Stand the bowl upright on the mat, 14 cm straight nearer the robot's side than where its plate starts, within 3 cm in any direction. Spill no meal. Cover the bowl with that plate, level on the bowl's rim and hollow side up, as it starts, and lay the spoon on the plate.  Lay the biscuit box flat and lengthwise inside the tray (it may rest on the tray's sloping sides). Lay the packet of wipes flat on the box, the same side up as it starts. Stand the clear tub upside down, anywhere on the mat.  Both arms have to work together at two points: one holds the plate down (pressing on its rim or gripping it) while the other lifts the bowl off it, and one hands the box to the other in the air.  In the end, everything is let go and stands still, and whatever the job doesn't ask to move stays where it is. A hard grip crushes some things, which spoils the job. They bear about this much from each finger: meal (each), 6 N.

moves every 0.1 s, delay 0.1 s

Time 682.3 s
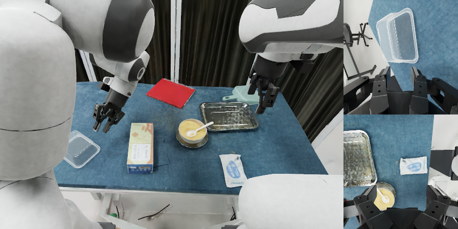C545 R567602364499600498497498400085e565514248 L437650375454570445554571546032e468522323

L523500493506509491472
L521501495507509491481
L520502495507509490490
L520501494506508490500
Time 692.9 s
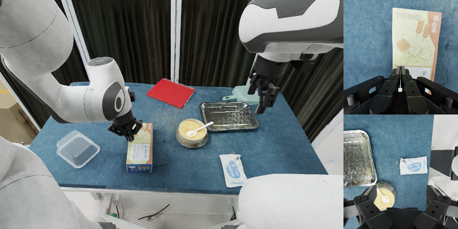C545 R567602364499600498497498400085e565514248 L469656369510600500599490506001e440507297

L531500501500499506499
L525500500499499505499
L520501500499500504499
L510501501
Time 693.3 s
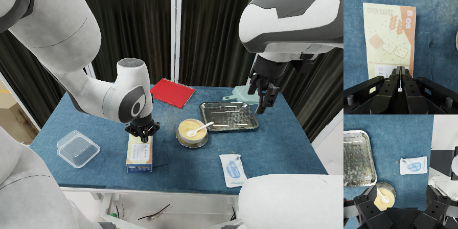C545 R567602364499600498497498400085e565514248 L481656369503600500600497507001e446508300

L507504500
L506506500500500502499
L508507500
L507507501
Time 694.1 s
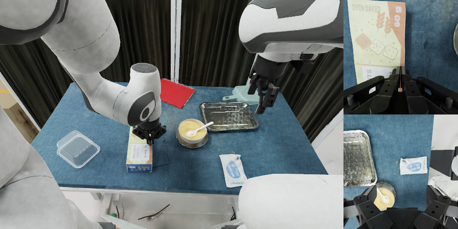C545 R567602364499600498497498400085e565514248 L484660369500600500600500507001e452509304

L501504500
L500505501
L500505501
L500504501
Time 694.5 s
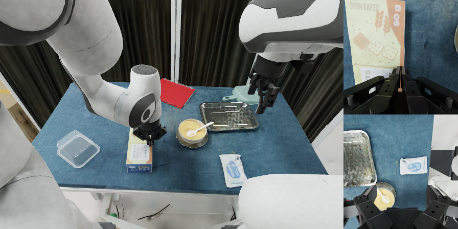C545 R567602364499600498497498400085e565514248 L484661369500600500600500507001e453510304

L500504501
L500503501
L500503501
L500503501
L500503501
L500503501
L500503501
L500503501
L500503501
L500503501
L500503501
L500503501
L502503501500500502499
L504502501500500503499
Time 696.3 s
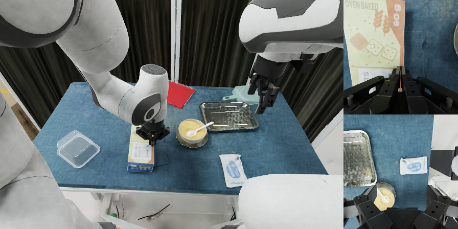C545 R567602364499600498497498400085e565514248 L487661369492600499599508506001e455511305

L507505501500500507499
L506505501499500508499
L506506501499500508499
L506506501499500508499
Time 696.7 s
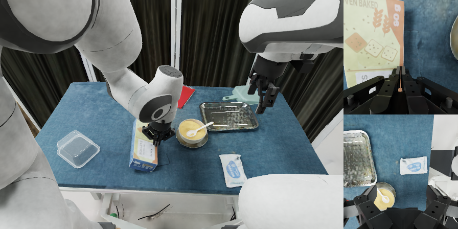C545 R567602364499600498497498400085e565514248 L490662369484599499598516506001e459512307

L505507501499500508499
L503508500499499508499
L502509500499499508499
L501510500499500508499
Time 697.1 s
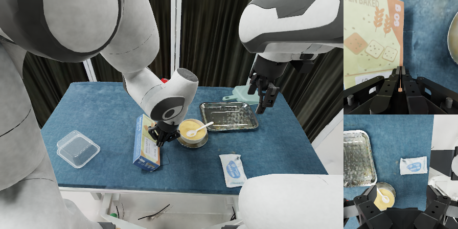C545 R567602364499600498497498400085e565514248 L493664370472596498596528507001e466514309

L499509500499500508499
L499509500499500507499
L500507500499500506499
L499505501499500505499
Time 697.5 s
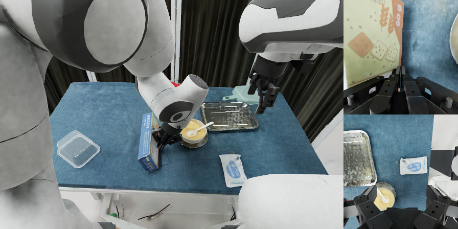C545 R567602364499600498497498400085e565514248 L493667369464593497593536506001e471517311

L500504501500500503499
L499504500500500503499
L504494500
L508485501
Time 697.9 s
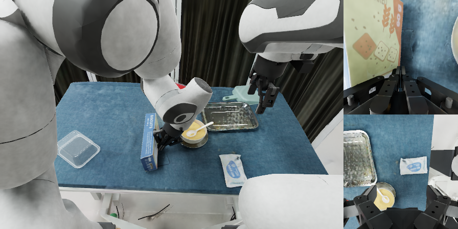C545 R567602364499600498497498400085e565514248 L493668370460591497591540506001e473518311

L511469501500500497499
L508461499500500495499
L504456498500500493540
L502455498500500494540
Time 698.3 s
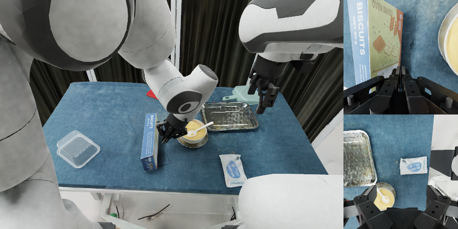C545 R567602364499600498497498400085e565514248 L497655370463593498593537506003e466514307

L497469499499500493540
L492482499499500493540
L487498500500500493540
L487502501500500493540
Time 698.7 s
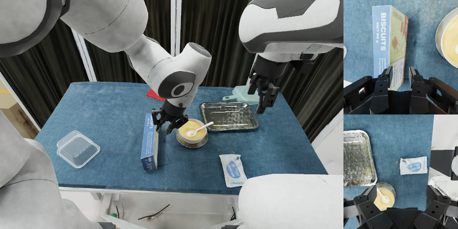C545 R567602364499600498497498400085e565514248 L495644371473596498596527507038e453509300

L488503500500500493538
L488503501500500493530
L490503500500500493521
L491503500500500493513
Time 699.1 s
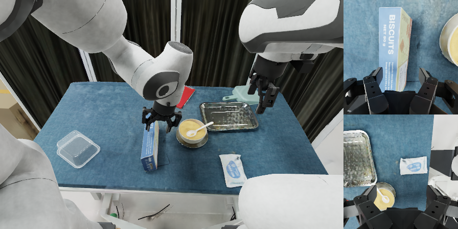C545 R567602364499600498497498400085e565514248 L490644372481598499598519507067e448508298

L492502501500500493500
L493502500501501493500
L496501499500501495500
L496502499500500495500
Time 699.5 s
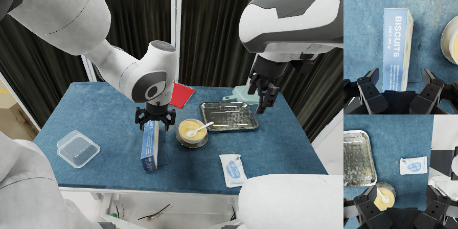C545 R567602364499600498497498400085e565514248 L487645372490600500599510507076e444507297

L496502501500500494500
L494502501501500493500
L494502499500500493500
L498501499500500496500
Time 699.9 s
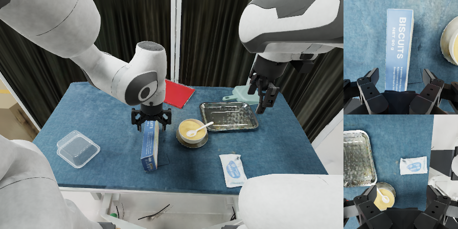C545 R567602364499600498497498400085e565514248 L485646372498600500600502507076e442507296

hold
hold
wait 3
L498504500500502500500
L496508501500504500500
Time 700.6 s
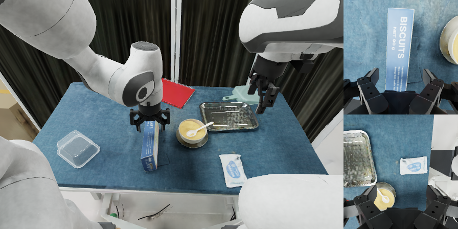C545 R567602364499600498497498400085e565514248 L485646372500600500600501506076e442507296

L496511501500504499500
L497510501500504499500
L498509500
L498508500
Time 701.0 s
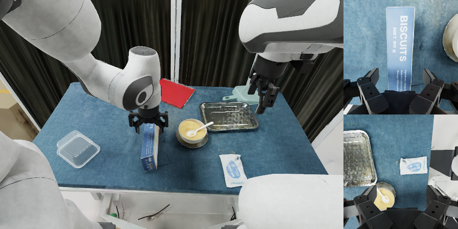C545 R567602364499600498497498400085e565514248 L483650373500600500600500501076e444507298

L499508500
L500508500
L500507500
L500507500
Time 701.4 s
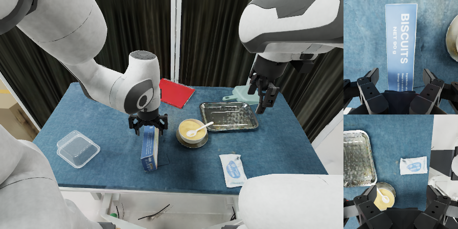C545 R567602364499600498497498400085e565514248 L483653373500600500600500501076e446508300

L500506500
L500506500
L500504500500500500460
L500501500500500500460
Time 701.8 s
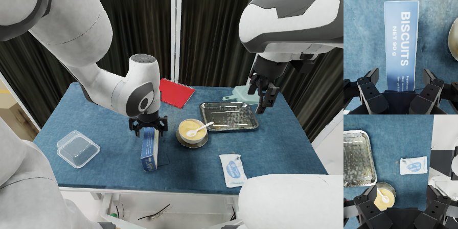C545 R567602364499600498497498400085e565514248 L483655373500600500600500501074e448508301

L500500500500500500460
L500500500500500500460
L500500500500500500460
L500500500500500500460
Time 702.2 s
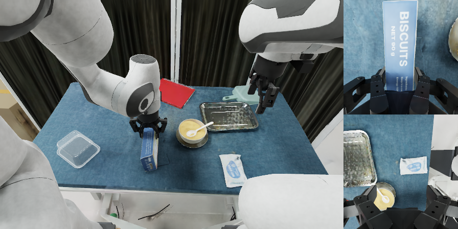C545 R567602364499600498497498400085e565514248 L483655373500600500600500501042e449509302

L500500500500500500462
L500500500500500500463
L500500500500500500463
R495505508501501505491 L500490502499495499490
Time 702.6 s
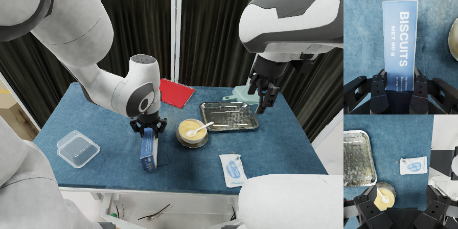C545 R567602364499600498497498400085e566513248 L483655373500600500600500501037e448508301

R489510515501502510491 L501480504499490499490
R484517524502502514493 L504472514499489499490
R483518527502501513500 L506473522499489500490
R489510518501500508500 L505487516499494500490
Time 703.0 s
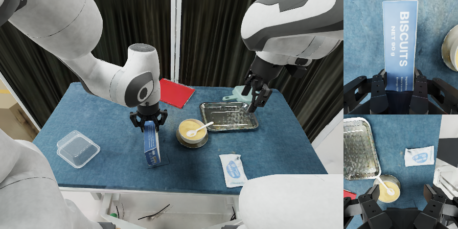C545 R562608372483599501495500400076e568511256 L484646378501600499599499516037e445508299

R489509517501501508500 L507492517498494500490
R484511521502502511500 L507494522498490499490
R480518528502502514500 L510488533499488499490
R481521529501502513500 L510487532498489499490
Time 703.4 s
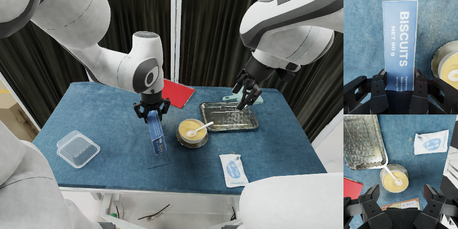C545 R557612378472596503493501400076e570508265 L487643385502600498596499527037e448508301

R481516529502502513500 L509490526498489499490
R481514526503502514500 L508490526498488499490
R483515525503502514500 L509491524499488499490
R484514524502502513500 L509491522498489499490
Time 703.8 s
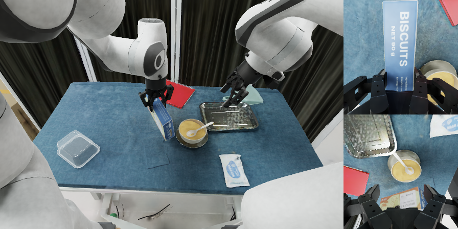C545 R550619389454589507490502401076e571506280 L491639397504600497590498543037e453510306

R485512522502502513500 L507492520498489499490
R484511520502502513500 L506493520498489499490
R487510518503502514500 L506493518499489499490
R488510517503501514500 L506494516499488499490
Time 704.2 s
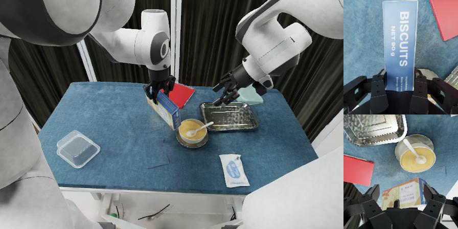C545 R544624397439579511486503401076e569507293 L493636405505600496582498558037e457513310

R488508516502502514500 L506494515499488499490
R489507514502502513500 L505494514498489499490
R489506513503502513500 L504495513498489499490
R490505512502502514500 L504495512498488499490
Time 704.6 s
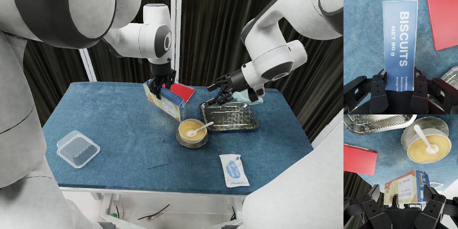C545 R539627403426565515483503402076e567509305 L496633411507600496570498571037e460514313

R492506511502502514500 L503495511499488498490
R493505511502502514500 L504495510499489498490
R493504509503502513500 L503496509499489499490
R493503508503502513500 L503497509498488499490
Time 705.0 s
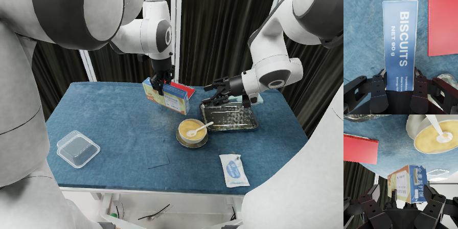C545 R535629407414547520479502402076e566513315 L497631416510599496555498584037e462516316

R493503508502502513500 L503497508498488499490
R494503507502502513500 L502497507499489499490
R497502505502501508500 L502497504499494499490
R496501504502502509500 L503498504499493499490
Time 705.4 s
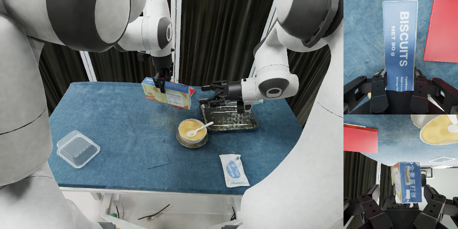C545 R533631409408531523476501403076e566518324 L498631418512599496542499591037e463517317

R494499504502502511500 L502498506499490499490
R494502504502502513500 L502497507499489499490
R496504504502502512500 L502497505499490499490
R497499504501501507500 L502498502499495499490
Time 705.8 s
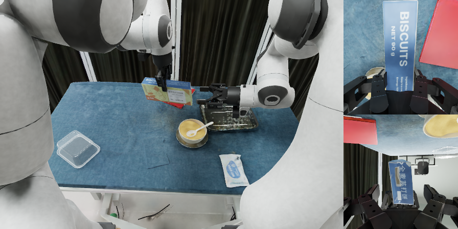C545 R531631411405515526473500404076e567521329 L499630420513599496528500596037e463517318

R499500502
hold
hold
hold
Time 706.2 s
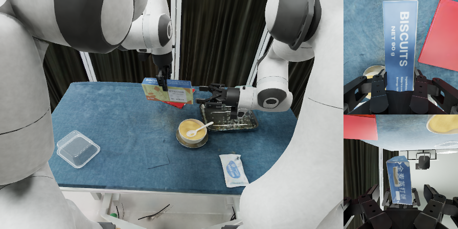C545 R530630411405513527473500404076e567523331 L499630421514599496527500596037e463517318

hold
hold
hold
R495499502503500499500
R491499504506499499500
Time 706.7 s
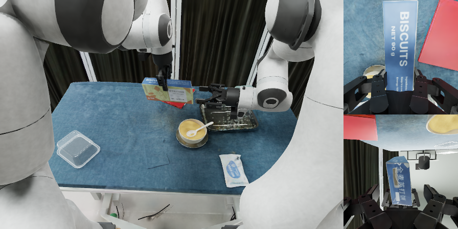C545 R530631411405514526473500404076e567523331 L499630421514599496527500596037e463517318

R487500505507499499500
R488502505506499499500
R490503505504499499500
R491502505
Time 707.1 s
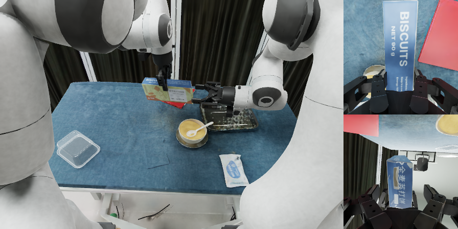C545 R525630413404513525476509403076e566523332 L499630421514599496527500596037e463517318

R492502504
R492502503
R492502503
R492502504
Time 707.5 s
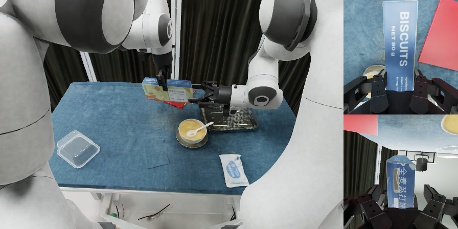C545 R522631414404513525476510403076e565523332 L499630421514599496527500596037e463517318

R493502503
R494502503
R494502503
R494502503
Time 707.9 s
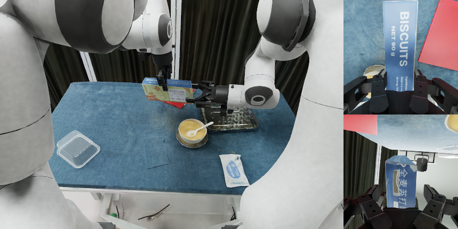C545 R520631414404513525476510403076e564524332 L499630421514599496527500596037e463517318

R496502502500501500460
R499501502500501500460
R500501501500501501460
R500500501500500501460
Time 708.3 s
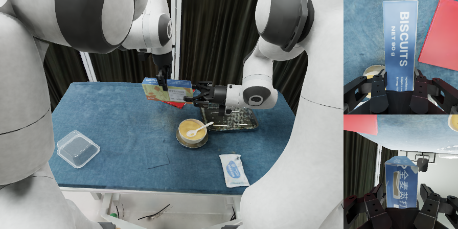C545 R519631415404514526476510403060e564524333 L499630421514599496527500596037e463517318

R500501501500500501460
R500501501500500500460
R499500499500500500462
R500500499500500500464
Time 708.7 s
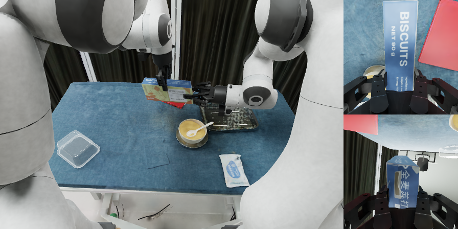C545 R519631415404513526475509404036e564524333 L499630421514599496527500596037e464517318

R500500499500500500464
R499500500500500500464 L500500500500500500533
L500500501500500500533
L500500501500500500533
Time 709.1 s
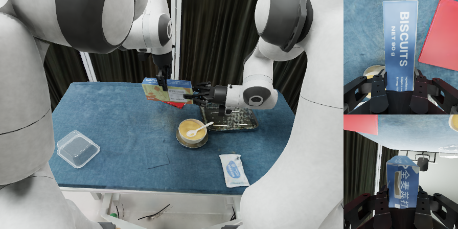C545 R519631415404513526476509403036e564524333 L499629421514599496527500596045e464517318

L500500499500500501525
R502499501 L497489499500500501517
L495477500500500501508
L495469497500501500515
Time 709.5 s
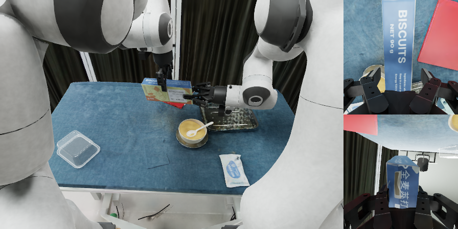C545 R519632415404513526475509404036e564524333 L499627421514599496527500596070e463517317

L497473494500502500515
R510501501505498499490 L506491483500504501512
R520503502510496499490 L512504474500507502500
R532505503511495499490 L515511468501508501500
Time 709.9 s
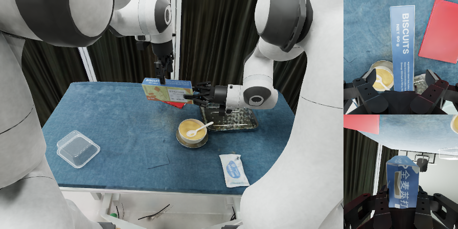C545 R521631415404513525477515404036e564525334 L500619417513599496532500595085e458514312

R536506503512495499490 L515510470502508501500
R535506502512495498490 L513510471501508501500
R533505502512494498490 L515511472501508501500
R534506502512494498490 L518513474501507501500
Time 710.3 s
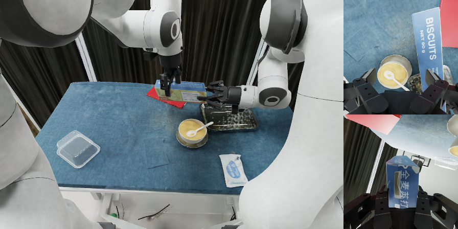C545 R537634416403511520485535407036e571530339 L508624402511599495544499590085e456511307

R534506503511495499490 L518513474501508501500
R534506503511495499490 L519513476501508501500
R534507502512494499490 L519514478501508500500
R533507503512494498490 L520515478501508500500
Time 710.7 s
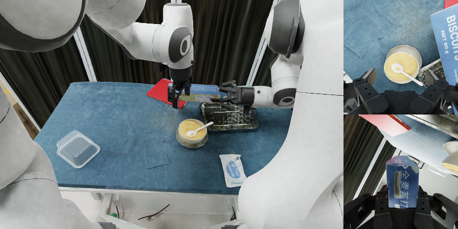C545 R551636417402510516492551414036e577535343 L516630392510599495554499584085e457511305

R533506503512495498490 L521516478501508500500
R530506502512495498490 L522516479501507501500
R528506502512494499490 L522517480501507501500
R526507502511494499490 L522516481501508500500
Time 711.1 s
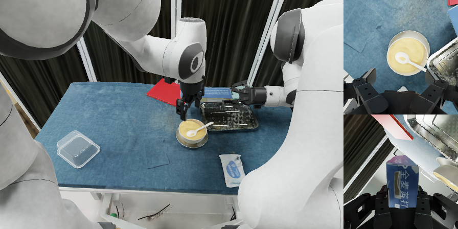C545 R562638418401511512498564423036e582541347 L523635383509599495563499578085e460511304

R524506502511495499490 L522517480502508500500
R522504501512495498490 L522517481501508500500
R520504500512495498490 L522518481501508501500
R518505501512494498490 L523517482501508501500
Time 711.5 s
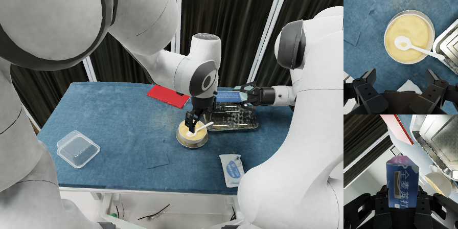C545 R573640419401512507506578438036e588547349 L534643373507600495573498569085e466513304

R516506501512494499490 L524517482501508500500
R515506501512494499490 L523516482501507500500
R514505501512495498490 L523516483501507501500
R513505500512495498490 L521515484501508501500
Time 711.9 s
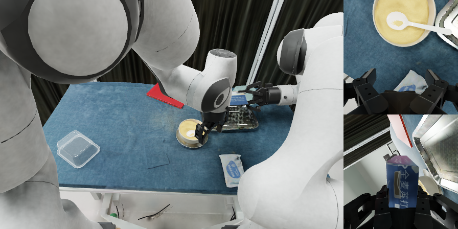C545 R579642419401514502511587452036e592552350 L542649366506600496579498561085e471515304

R511504500512495498490 L520515486501508501500
R510505500512495499490 L517513488501508500500
R510505500512495498490 L516512489501508500500
R509505500512494498490 L515511489501508501500
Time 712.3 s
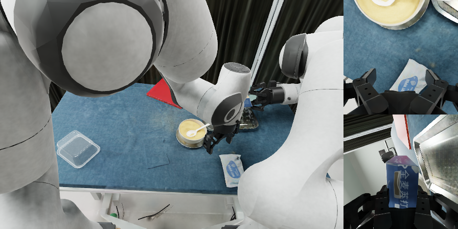C545 R584644419401517498517595472036e594555351 L551655359505600496586498550085e478518305

R508505500512494498490 L514511490501508501500
R506505500512495499490 L513510492501508501500
R506506500512495499490 L512509493501508501500
R505505499511495498490 L510508494501508501500
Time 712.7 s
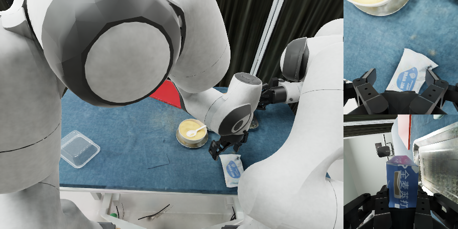C545 R587645419402520495520597489036e596557351 L555659355503600497591498541085e481520305

R503506500511495498490 L510507494501508500500
R501504500506497499490 L508506494501508500500
R500503500 L508506494501508501500
L508506495501508501500
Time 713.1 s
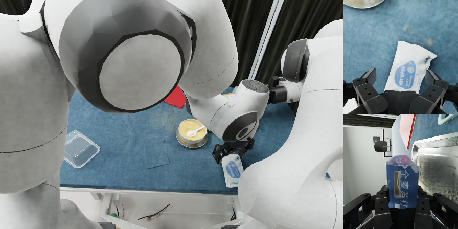C545 R588647419403523493522597502036e597558351 L559662351502600498596498529085e485522305

L508506496501508501500
L506505497501508501500
L505504497501508501500
L503503498500505500500
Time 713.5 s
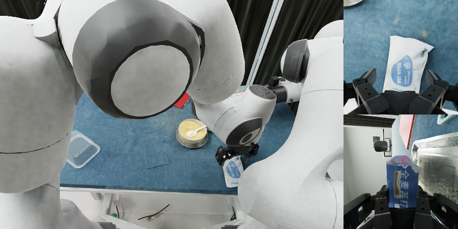C545 R588647419403523493523597502036e597558351 L562664349501600498598499519085e487524305

L503503498500505500500
L504503499501507501500
L505504497501508501500
L505504497501508501500
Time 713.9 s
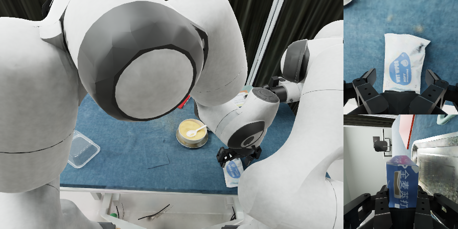C545 R588647419403523492523597502036e597558351 L563665348500600499600500510085e487525305

L502502500500504500500
hold
hold
hold
